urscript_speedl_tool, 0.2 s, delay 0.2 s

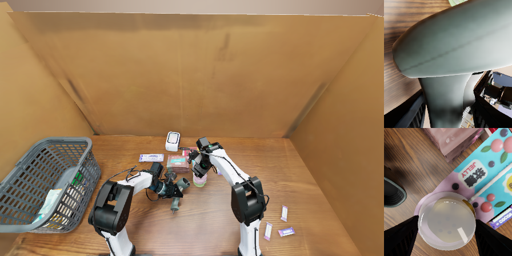R 56 781 437, -17 98 13, 65 2 76, 66. L -69 841 324, 74 67 -11, 66 -74 -7, 50. Camera 913, 1 71 71, 100 -1 0

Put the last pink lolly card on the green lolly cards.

speedl(in_tool([0.001, 0.002, -0.004, 0.00, 0.00, 0.00]), a=5) # right
rq_move(101) # right
speedl(in_tool([0.000, 0.000, 0.000, 0.00, 0.00, 0.00]), a=5) # left
rq_move(146) # left
